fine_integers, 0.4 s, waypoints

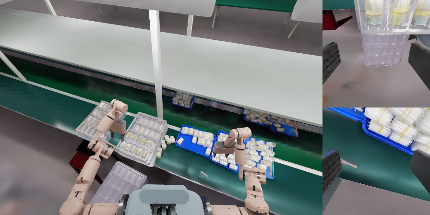R 417 -422 187, -1 -1 -100, -1 -100 1, 82. L 511 369 276, -28 11 -95, -37 -93 0, 81. Camera -53 -9 1343, 63 3 -77, 2 -100 -3
41651,-42205,18727,31285,-140,-167,8200,51148,36898,27604,-29921,5707,4599,8113

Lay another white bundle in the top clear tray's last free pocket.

done
